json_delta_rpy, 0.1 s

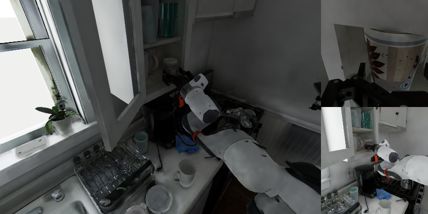R 671 117 574, 95 -24 18, 24 97 0, 87. Camera 100 621 855, 66 -50 -56, -60 -80 0

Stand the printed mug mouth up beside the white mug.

{"arm": {"position": {"x": 4.7, "y": -1.1, "z": 0.4}}}
